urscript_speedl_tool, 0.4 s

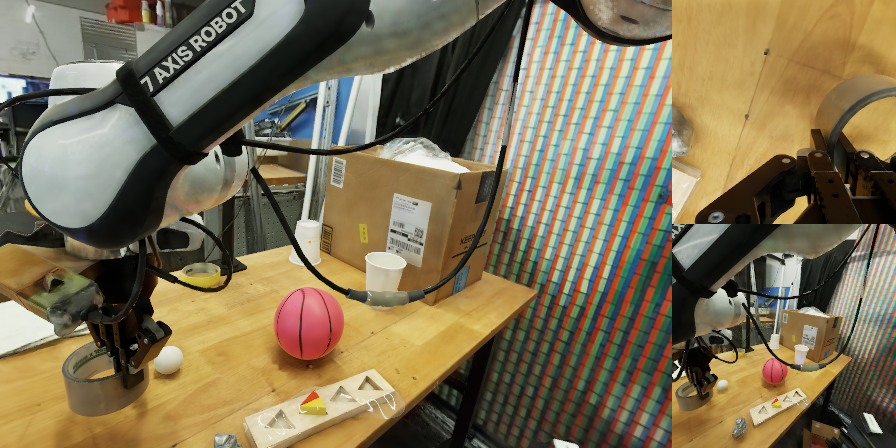R -218 328 357, 1 100 -1, -89 1 45, 8. Camera 404, 3 30 95, 99 -10 0

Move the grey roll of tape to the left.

speedl(in_tool([0.000, 0.001, 0.036, 0.00, 0.00, 0.00]), a=5)
rq_move(255)
